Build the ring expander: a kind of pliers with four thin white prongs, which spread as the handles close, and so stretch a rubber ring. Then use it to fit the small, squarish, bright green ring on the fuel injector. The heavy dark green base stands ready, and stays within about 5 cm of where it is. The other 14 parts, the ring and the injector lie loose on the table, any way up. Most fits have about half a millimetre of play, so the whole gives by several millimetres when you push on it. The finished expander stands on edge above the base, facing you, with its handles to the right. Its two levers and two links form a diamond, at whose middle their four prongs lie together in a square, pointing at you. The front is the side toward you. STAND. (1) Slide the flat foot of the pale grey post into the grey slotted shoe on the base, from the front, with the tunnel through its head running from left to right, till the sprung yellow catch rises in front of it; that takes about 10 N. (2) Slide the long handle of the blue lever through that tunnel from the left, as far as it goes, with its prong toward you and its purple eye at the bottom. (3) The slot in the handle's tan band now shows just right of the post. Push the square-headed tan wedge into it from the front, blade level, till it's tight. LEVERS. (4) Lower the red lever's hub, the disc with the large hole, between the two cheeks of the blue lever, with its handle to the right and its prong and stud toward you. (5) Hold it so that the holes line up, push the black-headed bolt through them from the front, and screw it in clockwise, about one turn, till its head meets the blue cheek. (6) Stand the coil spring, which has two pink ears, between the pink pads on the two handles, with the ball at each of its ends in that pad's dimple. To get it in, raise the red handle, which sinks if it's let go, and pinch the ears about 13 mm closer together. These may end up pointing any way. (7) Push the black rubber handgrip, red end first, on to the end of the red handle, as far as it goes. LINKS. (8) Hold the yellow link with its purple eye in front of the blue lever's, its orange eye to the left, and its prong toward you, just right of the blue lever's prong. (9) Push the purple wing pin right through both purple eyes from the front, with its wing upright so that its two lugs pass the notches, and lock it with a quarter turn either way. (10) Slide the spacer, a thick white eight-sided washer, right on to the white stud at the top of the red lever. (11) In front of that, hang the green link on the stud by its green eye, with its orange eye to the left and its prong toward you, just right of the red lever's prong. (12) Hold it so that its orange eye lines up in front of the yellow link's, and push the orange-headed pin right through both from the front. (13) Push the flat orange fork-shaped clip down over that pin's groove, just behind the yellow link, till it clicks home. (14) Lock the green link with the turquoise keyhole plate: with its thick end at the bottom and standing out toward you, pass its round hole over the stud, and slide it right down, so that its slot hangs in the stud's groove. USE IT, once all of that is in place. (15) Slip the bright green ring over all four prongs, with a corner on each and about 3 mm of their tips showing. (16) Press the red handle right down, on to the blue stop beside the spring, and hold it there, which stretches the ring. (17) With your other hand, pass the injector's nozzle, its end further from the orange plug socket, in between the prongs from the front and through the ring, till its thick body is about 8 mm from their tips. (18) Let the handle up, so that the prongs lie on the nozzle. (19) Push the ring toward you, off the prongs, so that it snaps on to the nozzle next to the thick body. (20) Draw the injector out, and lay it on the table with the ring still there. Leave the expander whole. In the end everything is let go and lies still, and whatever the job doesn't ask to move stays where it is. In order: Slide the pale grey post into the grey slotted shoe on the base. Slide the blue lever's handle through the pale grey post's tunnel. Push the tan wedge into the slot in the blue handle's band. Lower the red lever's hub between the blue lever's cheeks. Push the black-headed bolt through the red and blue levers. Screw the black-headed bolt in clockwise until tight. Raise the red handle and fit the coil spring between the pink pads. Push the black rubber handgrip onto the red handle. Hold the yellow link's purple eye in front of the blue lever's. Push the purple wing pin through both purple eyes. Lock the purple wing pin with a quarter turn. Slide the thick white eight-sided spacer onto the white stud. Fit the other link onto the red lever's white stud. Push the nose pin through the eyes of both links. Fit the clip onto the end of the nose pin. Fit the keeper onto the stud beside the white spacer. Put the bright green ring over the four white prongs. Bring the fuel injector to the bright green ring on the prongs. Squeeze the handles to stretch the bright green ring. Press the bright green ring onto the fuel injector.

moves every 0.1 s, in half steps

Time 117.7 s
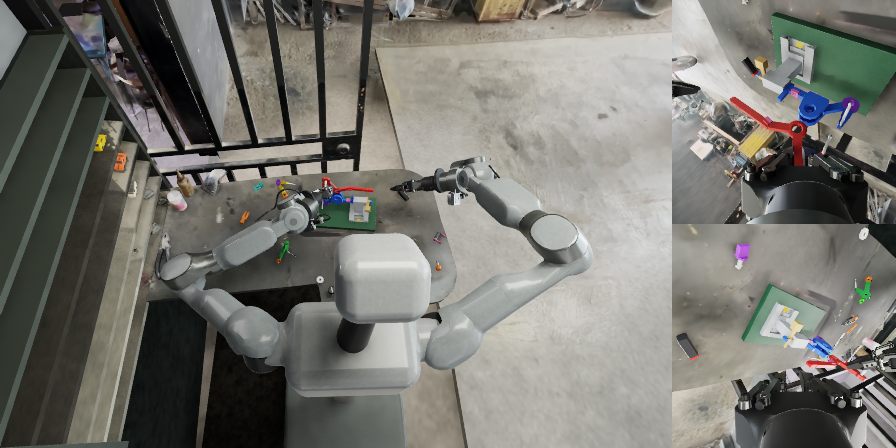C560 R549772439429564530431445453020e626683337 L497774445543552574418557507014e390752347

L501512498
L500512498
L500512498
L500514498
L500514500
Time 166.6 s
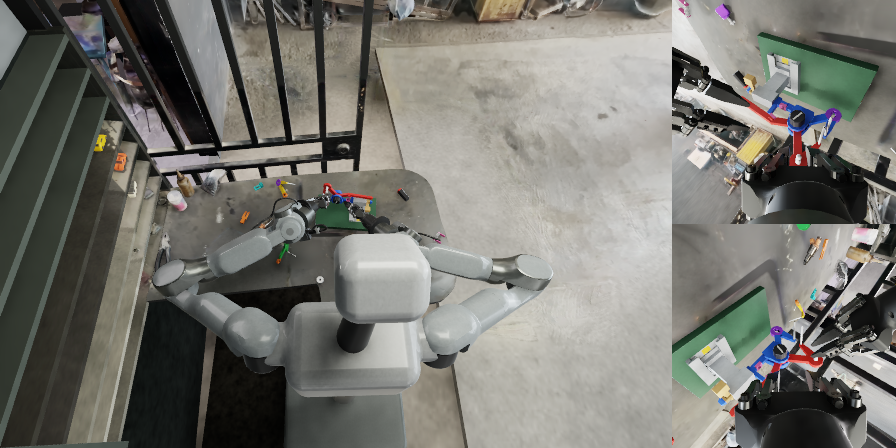C560 R510775426451544575438422506039e635745343 L493777438541554573415551509025e386751342

R504496491
R504496493
R504496493
R503496493
R504496493
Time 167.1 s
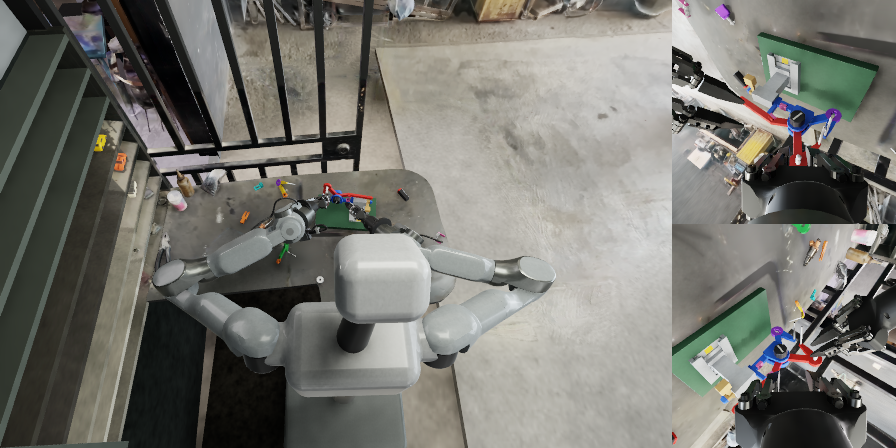C560 R511774424451544575438422506039e636744341 L493777438541554573415551509025e386751342

R504494493
R504494493
R503494493
R503496493e502510491
R503496493e502510491
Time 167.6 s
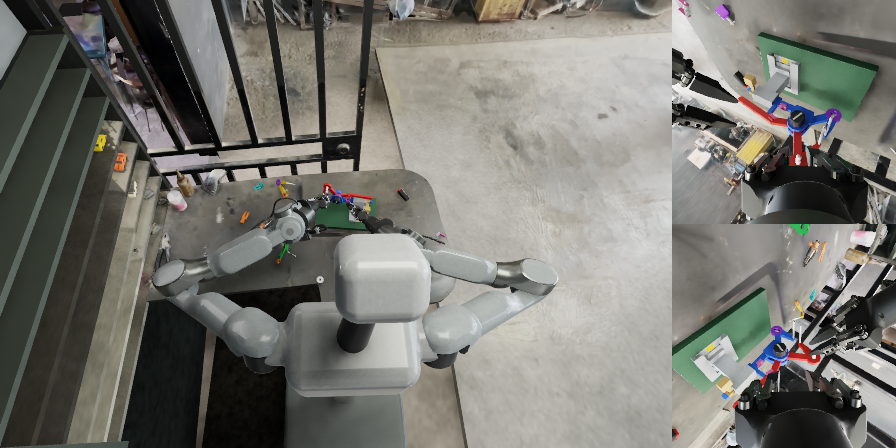C560 R512772422451544575438422505039e637744340 L493777438541554573415551509025e386751342

R501498496
R501500498
hold
hold
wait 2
L504506507
